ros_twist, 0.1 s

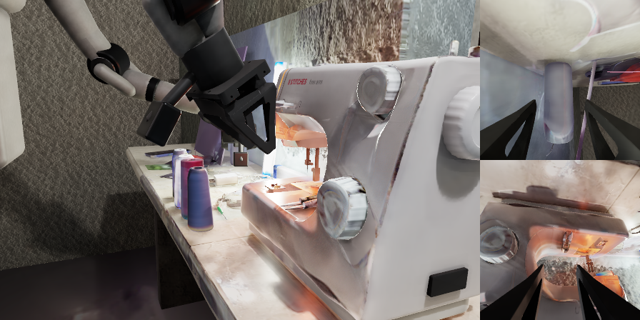R 380 -359 191, 53 11 -84, -20 98 1, 39. L 568 324 67, 17 78 -60, -97 22 2, 61. Camera 225 -769 256, 30 93 -20, 95 -31 0

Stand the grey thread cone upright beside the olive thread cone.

right_twist: {linear: {x: 0.000, y: 0.000, z: 0.000}, angular: {x: 0.00, y: 0.00, z: 0.00}}
right_gripper: {position: 0.040}
left_twist: {linear: {x: 0.009, y: 0.015, z: -0.001}, angular: {x: 0.00, y: 0.00, z: 0.00}}
left_gripper: {position: 0.062}
